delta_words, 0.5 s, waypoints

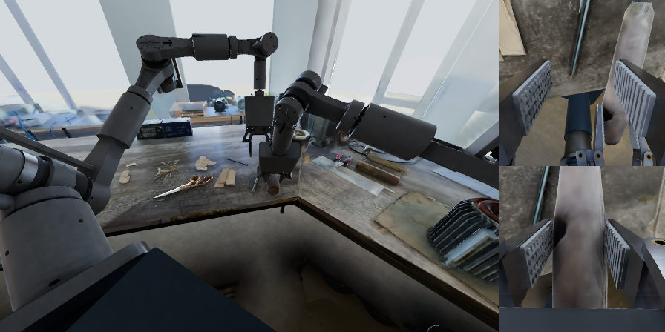R 80 371 450, 4 87 50, 100 -1 -7, 39. L 35 326 545, 1 98 -21, 100 -1 -3, 49. Base. Head 29 36. Camera 460, 0 58 82, 100 0 0

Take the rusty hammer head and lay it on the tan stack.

R tipaway 0 close 39 L right 48 down 2 near 39 cw 3 tipleft 1 open 1 E499499
